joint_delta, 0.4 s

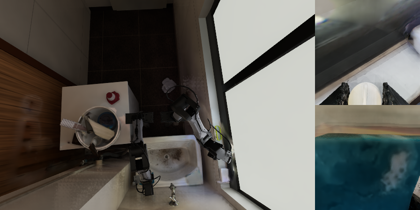R joints 7 137 79 -15 10 92, 462 -104 22, 30 -14 -94, -95 -7 -30, 72. L joints 38 81 38 7 -14 -10, 282 407 243, 46 67 -58, 82 -57 0, 30. Camera 133 -2 1228, -20 1 -98, 5 100 0

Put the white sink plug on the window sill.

R499502505495509500509 L499512505488495500510
